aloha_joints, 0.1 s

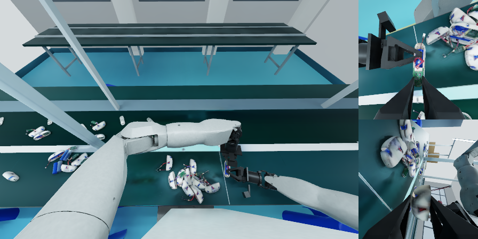R joints -7 -75 67 103 69 17 -42, 292 -216 93, 25 95 -20, 0 21 98, 37. L joints 59 7 -92 -86 -13 -27 80, 347 -218 134, -38 -9 -92, 23 95 -19, 17. Torso joints -250. Base. Head 0 54. Camera 160 59 791, 58 0 -81, 0 -100 0
[1.025, 0.130, -1.603, -1.500, -0.218, -0.477, 1.394, 0.19, -0.124, -1.305, 1.169, 1.805, 1.209, 0.304, -0.734, 0.42, -0.250, 0.000, 0.000, 0.000, 0.000, 0.950]

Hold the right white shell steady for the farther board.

[1.023, 0.128, -1.606, -1.501, -0.224, -0.475, 1.394, 0.17, -0.124, -1.306, 1.169, 1.807, 1.213, 0.299, -0.745, 0.00, -0.250, 0.000, 0.000, 0.000, 0.000, 0.951]
